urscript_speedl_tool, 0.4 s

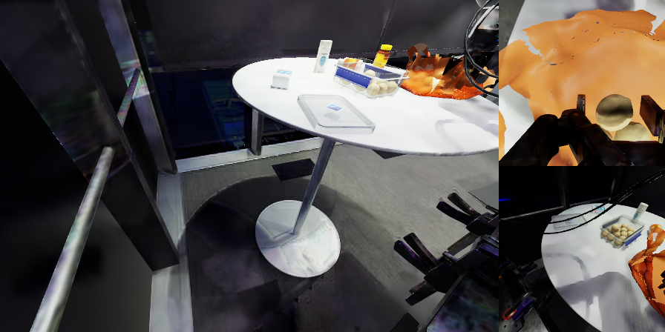R 728 201 723, 1 100 -1, -98 1 -22, 57. Camera 226, 3 64 77, 100 -4 0

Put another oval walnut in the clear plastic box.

speedl(in_tool([0.000, 0.000, 0.000, 0.00, 0.00, 0.00]), a=5)
rq_move(89)
